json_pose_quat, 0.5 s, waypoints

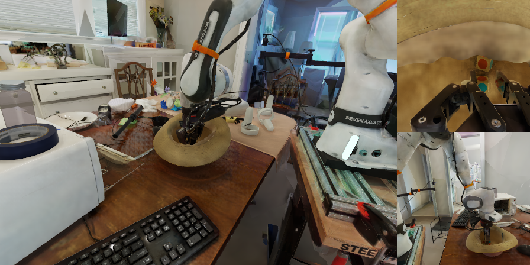R 495 16 37, 0 0 -100, 37 93 1, 34. Camera 285 666 414, 24 -88 -42, -95 -30 7
{"arm": {"position": [0.495, 0.016, 0.037], "rotation": [0.001, 0.187, 0.982, 0.002], "gripper": 0.034}}

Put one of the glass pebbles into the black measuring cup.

{"arm": {"position": [0.496, 0.001, 0.123], "rotation": [-0.012, 0.187, 0.982, 0.000]}}
